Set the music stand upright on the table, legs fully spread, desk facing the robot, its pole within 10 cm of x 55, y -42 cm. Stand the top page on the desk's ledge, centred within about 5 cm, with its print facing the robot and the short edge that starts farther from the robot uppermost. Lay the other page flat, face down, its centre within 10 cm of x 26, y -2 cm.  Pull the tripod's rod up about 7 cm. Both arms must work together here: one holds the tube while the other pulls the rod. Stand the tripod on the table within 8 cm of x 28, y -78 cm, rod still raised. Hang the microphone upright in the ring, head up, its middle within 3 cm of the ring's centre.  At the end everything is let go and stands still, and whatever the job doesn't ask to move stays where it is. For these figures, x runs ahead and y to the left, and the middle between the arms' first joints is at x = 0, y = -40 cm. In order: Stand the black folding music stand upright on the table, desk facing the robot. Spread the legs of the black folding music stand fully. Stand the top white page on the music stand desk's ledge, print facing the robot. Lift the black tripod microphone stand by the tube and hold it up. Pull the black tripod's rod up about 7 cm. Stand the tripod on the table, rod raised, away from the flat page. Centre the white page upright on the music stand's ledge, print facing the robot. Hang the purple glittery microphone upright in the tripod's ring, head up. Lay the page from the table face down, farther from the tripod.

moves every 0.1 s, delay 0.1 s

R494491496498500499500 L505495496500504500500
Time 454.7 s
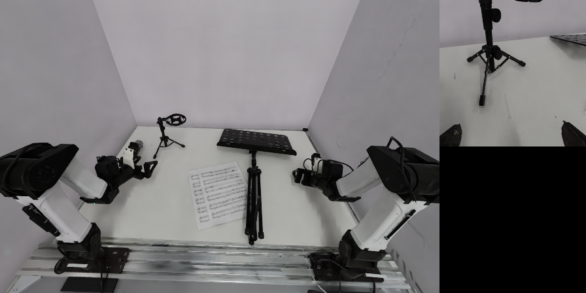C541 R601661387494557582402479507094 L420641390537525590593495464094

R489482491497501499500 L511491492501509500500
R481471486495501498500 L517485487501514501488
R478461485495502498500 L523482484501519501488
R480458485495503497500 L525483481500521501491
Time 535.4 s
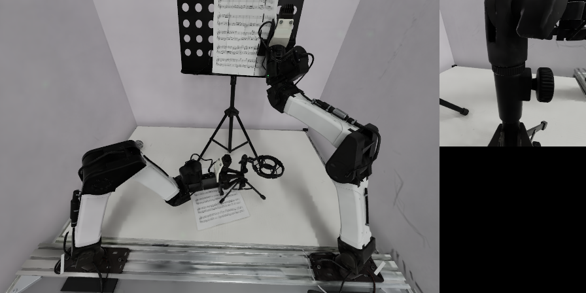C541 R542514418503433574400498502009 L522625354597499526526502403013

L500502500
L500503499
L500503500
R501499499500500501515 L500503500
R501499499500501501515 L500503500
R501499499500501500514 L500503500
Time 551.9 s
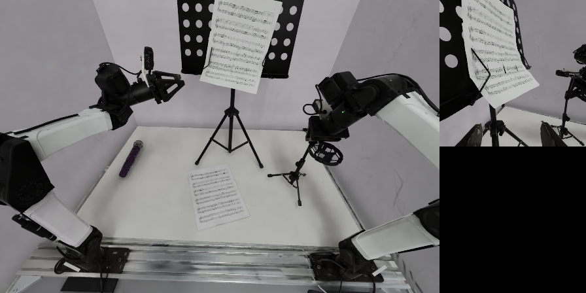C541 R581591367504586551400499509035 L467550391591481538539501408056

R526518513496516498490 L492478497501499497500
R526520512496516497490 L492476498502499497500
R521520510496513498490 L491475499503499497500
R515518506496510498490 L491476499503499497500
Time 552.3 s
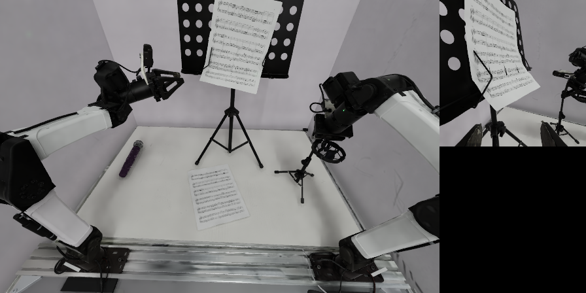C541 R588592371510586550402499522035 L467549392591481538538500408056

R511521504495507498490 L491476499503498497500
R507524502495505497490 L491477498502498497500
R505526500495503497490 L491476498503498497500
R505523499496503497490 L492477498503498496500
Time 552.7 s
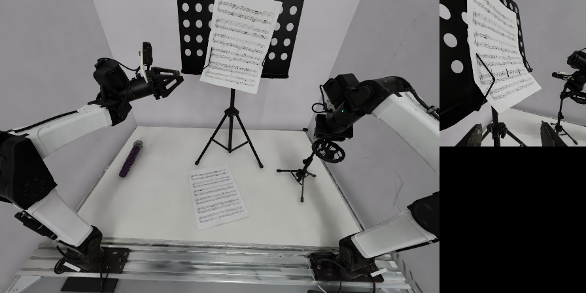C541 R590596372513587548404499526035 L467547392591481538539500408056

R505519499497502498490 L491477498503498496500
R505516498498502498490 L491477498502498497500
R505517497498502498490 L491475498503499497500
R504517495497502498490 L491474497504499497500
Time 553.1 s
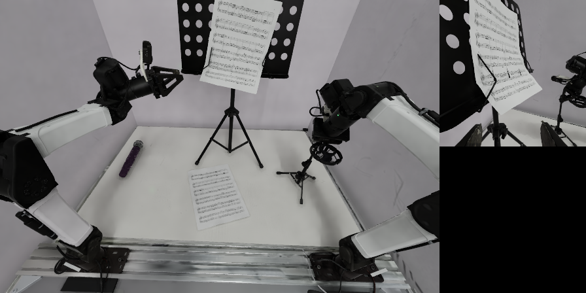C541 R590598373513586549404500527035 L467547393590481538539500408056

R503516495496501498490 L492477497503498497500
R503516496495501498490 L493481496503498497500
R503517497495501498490 L493481496503499497500
R502517497495501498490 L493480495503499497500
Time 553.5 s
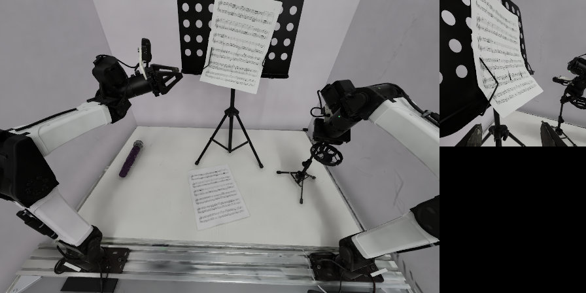C541 R590598373513586550404499527035 L466546394590480538539500408056

R503517497495501498490 L493480495503499497500
R502515497495501498490 L493481495503499497500
R503512496495501498490 L494485495503499498500
R503509495496501498490 L496489495503499498500
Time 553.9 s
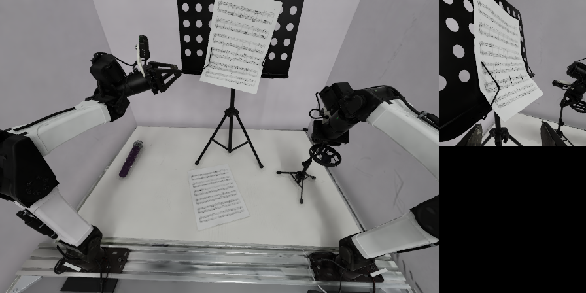C541 R590600373513586549404499527035 L465543394590479538539499408056

R503508495496501498490 L498491494503500499500
R503507495496501498490 L499492494
R502505495496501499490 L499493495
R502505495496501499490 L500496496
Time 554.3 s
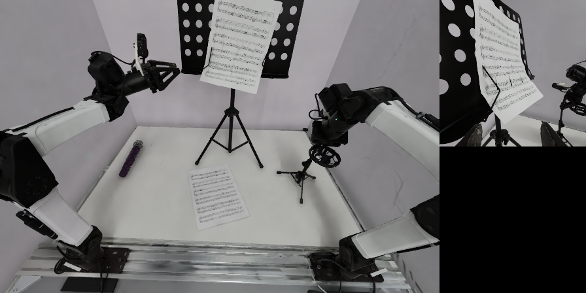C541 R590601373514586549404500528035 L465541393590477538539501408056

R502505495496500499490 L500499499
R501504495496500499490
R501504495497500499490 L501502501
R501503495497499499490 L501502501
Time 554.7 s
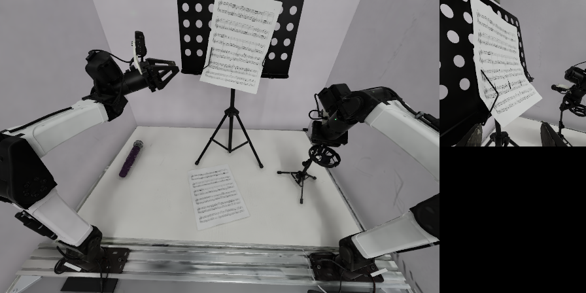C541 R590601373515586548404500529035 L465541392590477538539502408056

R500501496 L501502501
R499500496 L501502501
R499500496 L500502501
R499500496 L500502501
R499500496 L501502501
R499500496 L500502501
R499500496 L500502501
R499500496 L500502501
R499500497 L500502501
R499500497 L500502501
R499500497 L500502501
R499500497 L500502501
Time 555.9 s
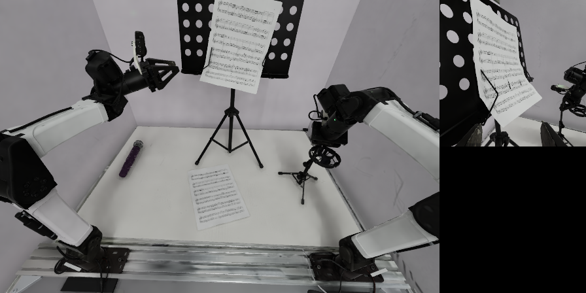C541 R591601373516587547404501529035 L465541392590477538539502408056

R499500498 L500502501
L500502501
hold
L500502501
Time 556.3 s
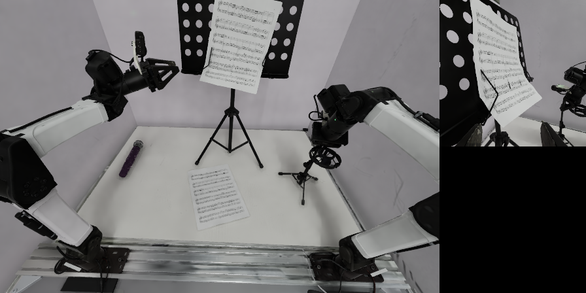C541 R591602372516587546404502529035 L465541392590477538539502408056

hold
L500502501
R500499501501500500531 L504505498497500496500
R500500501501500500531 L508508496495499492500
R500499501501500500530 L515514491492499486496
R498495509505501501500 L521515486490499480500
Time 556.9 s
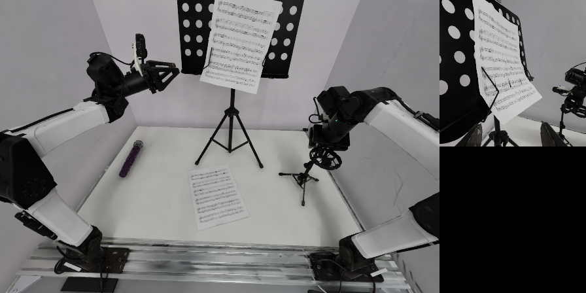C541 R591603368516590540404505527065 L467547392589476539539493408054

R498493514508502502500 L524510480490499475494
R498493514508502502500 L521504478491497472500
R496484509511502501500 L517500479492496470495
R495475503514503501500 L515498479492495468500
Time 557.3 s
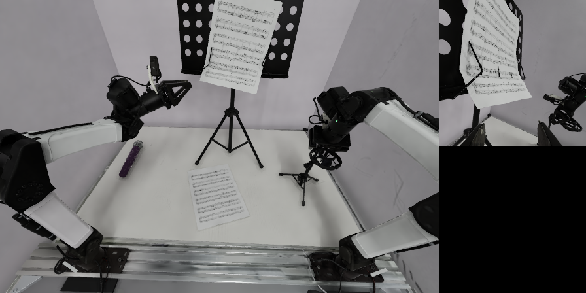C541 R591603369516589542404504527065 L477555387583465543535474410049

R493463496517504500500 L514497482492495468495
R492453491520505499500 L514501486491495468500
R488448495524503500496 L516507496489495468495
R485445500526502500500 L517513503487495469500
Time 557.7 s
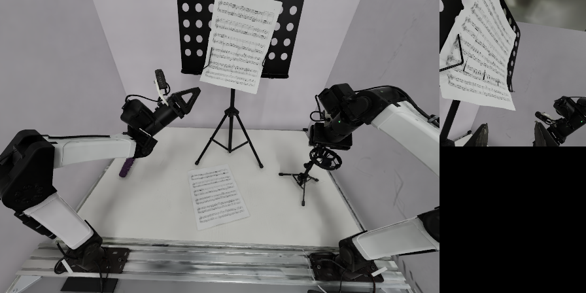C541 R587595366516584552404502526064 L483556382573451547529460413044

R480446509528499501490 L513510507488496473500
R475445517531497502493 L508505507491496476500
R481455519526499503495 L499494504495496481500
R480453521527498504494 L499488503497497482500
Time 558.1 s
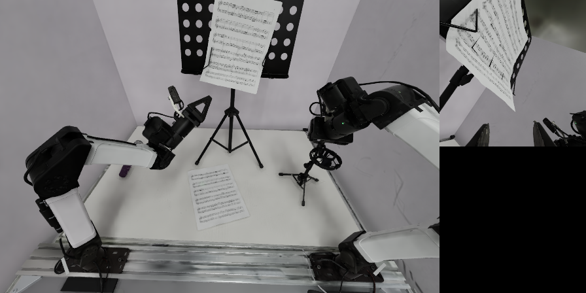C541 R580584366512571569402498519054 L489563385561445557523443421043

R478452522528497504494 L502488503498498483500
R481458519524497504500 L504490501499499486500
R477456519525496504493 L508497501498500488500
R476455519526495503493 L507499501497500489500
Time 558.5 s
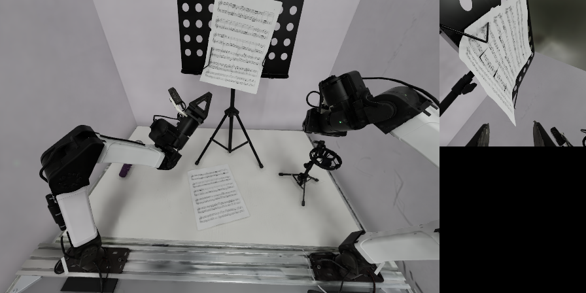C541 R575577370507560580401493514047 L490562387554441560519439423043

R479462516522496503495 L505494499498500490500
R476458517525495503494 L507495499498501490500
R476453518527495504494 L508497500498501489500
R479458514524495504500 L507497500499501490500
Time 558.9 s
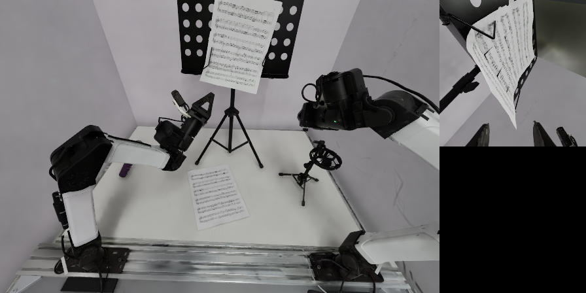C541 R566570374500544590400491504038 L492562389549439562515436425043

R476454515524495504493 L508500500498501491500
R474450517525495505493 L507500500498501491500
R475454515523495505495 L506496499499501491500
R471455519523494504493 L507497498499501491500
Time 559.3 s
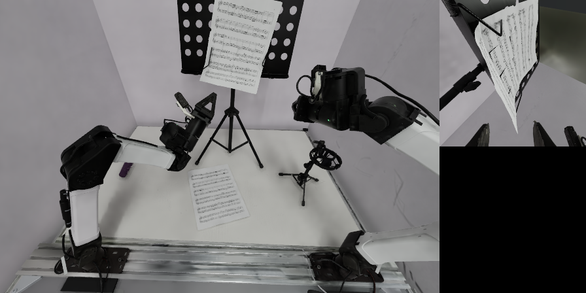C541 R561562376493530595401489496031 L494563390546438564512434426043

R468457522523494504494 L507499498498501492500
R464458523522494504500 L507499498498501492500
R461458523522493504494 L507499498499501493500
R460456523522493504494 L507499499499501493500
